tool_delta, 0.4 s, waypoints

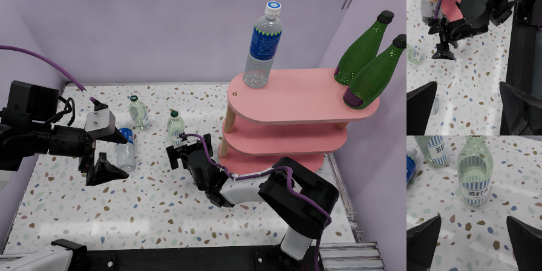R -49 722 429, -38 21 90, 92 -2 39, 86. L -172 497 266, 84 51 18, 21 -1 -98, 86. Camera 838, 1 84 55, 100 -2 0

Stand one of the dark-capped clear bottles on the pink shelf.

R518499508500506501500 L500500500500500500499
